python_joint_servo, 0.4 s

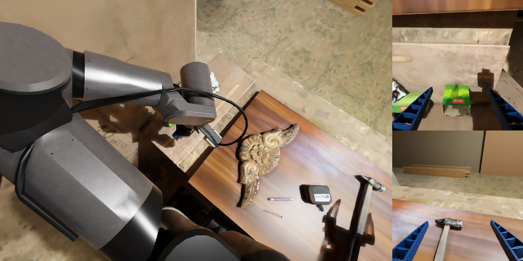R joints 6 -10 -31 -119 114 -53 42, 432 -322 168, 92 24 -30, 25 -97 0, 101. L joints -85 109 -104 -131 -97 -60 -42, 224 404 127, 0 10 -99, -100 0 0, 90. Camera 86 258 726, 23 18 -96, 64 -77 0
right.servo_j([0.112, -0.176, -0.541, -2.076, 1.996, -0.923, 0.728])
right.gripper.move(0.101)
left.servo_j([-1.490, 1.904, -1.816, -2.281, -1.693, -1.056, -0.733])
left.gripper.move(0.090)

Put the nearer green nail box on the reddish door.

left.servo_j([-1.463, 1.962, -1.843, -2.153, -1.647, -1.009, -0.518])
left.gripper.move(0.096)
